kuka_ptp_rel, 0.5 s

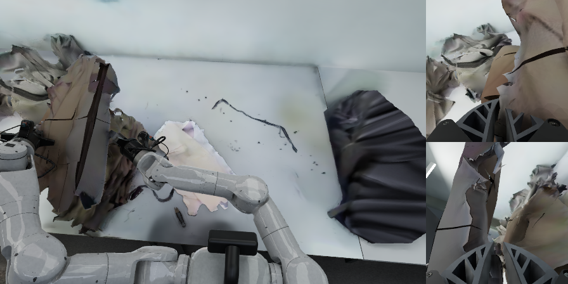R joints 0 -115 6 -60 150 -28 -16, 432 453 378, 58 81 4, 30 -17 -94, 11. L joints -108 -37 124 -71 -93 21 -25, 419 725 390, 79 36 -49, 17 -91 -39, 10. Camera -95 43 1141, 57 3 -82, 8 -100 1

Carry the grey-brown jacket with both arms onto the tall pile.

R: PTP_REL {A1 -0.87, A2 -0.28, A3 -0.64, A4 0.33, A5 -0.24, A6 -0.24, A7 0.70}
R: GRIP(0.0)
L: PTP_REL {A1 1.15, A2 0.18, A3 1.04, A4 0.93, A5 -1.14, A6 -1.82, A7 -0.67}
L: GRIP(0.0)
